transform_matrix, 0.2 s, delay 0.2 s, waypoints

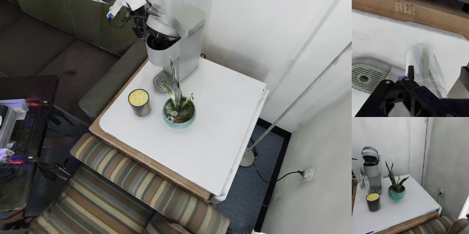R 641 411 140, 25 -10 -96, 35 94 0, 66. Camera 712 -356 778, 4 45 -89, 100 -8 0
matrix: -0.901 0.354 0.251 0.641 0.341 0.935 -0.095 0.411 -0.269 0.000 -0.963 0.140; gripper: 0.066

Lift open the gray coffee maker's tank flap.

matrix: -0.914 0.280 0.293 0.654 0.266 0.960 -0.086 0.408 -0.305 -0.001 -0.952 0.166; gripper: 0.025
